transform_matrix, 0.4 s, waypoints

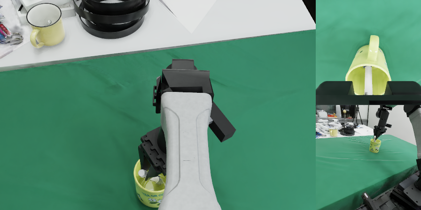R 423 -49 121, 2 12 -99, -94 -33 -6, 12. Camera 144 -6 778, 54 -13 -83, -21 -98 1
matrix: 0.339 -0.940 0.024 0.423 -0.934 -0.334 0.122 -0.049 -0.107 -0.064 -0.992 0.121; gripper: 0.012

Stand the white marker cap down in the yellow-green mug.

matrix: 0.342 -0.939 0.017 0.421 -0.933 -0.338 0.120 -0.051 -0.107 -0.057 -0.993 0.118; gripper: 0.030
